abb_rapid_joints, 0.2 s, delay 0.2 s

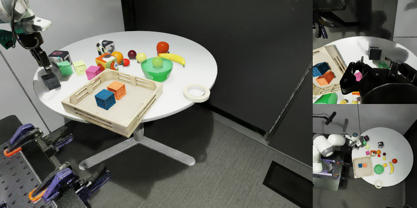R joints 31 25 12 -129 -10 153 55, 390 377 96, 0 2 -100, 7 100 2, 82. Camera 190 -440 483, 57 50 -65, 65 -76 -1
MoveAbsJ [30.7,24.6,12.3,-128.9,-9.7,153.2,55.5], vmax, fine, tool0;
g_MoveTo 81.7;

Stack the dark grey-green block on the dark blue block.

MoveAbsJ [33.5,27.8,10.7,-125.7,-11.5,152.6,58.6], vmax, fine, tool0;
g_MoveTo 82.5;
